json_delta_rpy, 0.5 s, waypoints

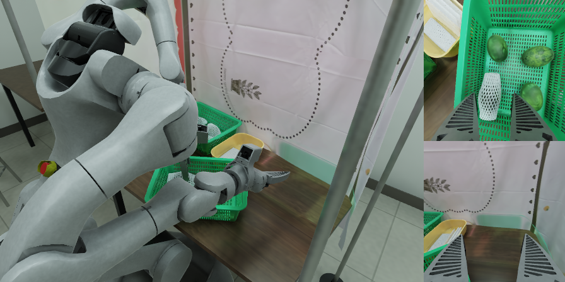R 337 -256 221, 93 0 -37, 0 -100 -1, 119. L 251 36 106, 14 4 -99, -76 -63 -13, 76. Camera -302 -542 782, 64 52 -56, 63 -77 0

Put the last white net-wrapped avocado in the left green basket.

{"left": {"position": {"x": -5.3, "y": 19.0, "z": 2.8}, "rotation": {"roll": 3.0, "pitch": 2.1, "yaw": -5.4}, "grip": 0.64}}
